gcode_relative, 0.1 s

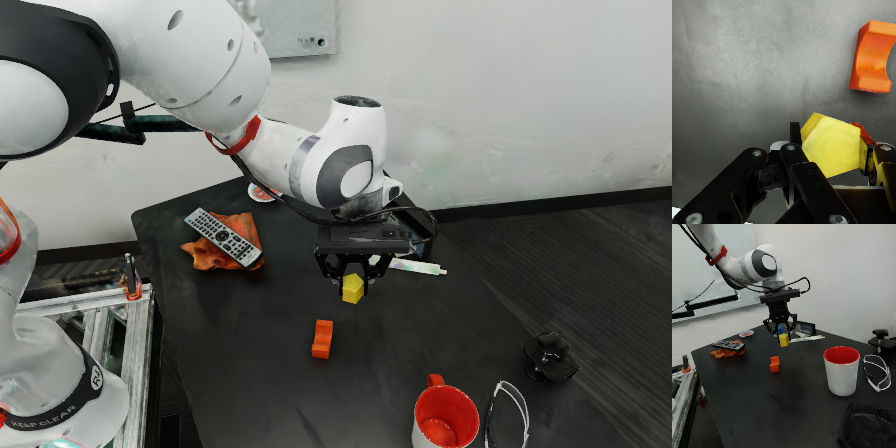R 472 113 78, -5 -25 -97, -98 19 0, 40. Camera 342 -359 784, 14 66 -74, 98 -20 0

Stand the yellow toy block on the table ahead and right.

G91 G1 X0.4 Y-0.2 Z0.1 A0.0 B0.0 C0.0 S0.1
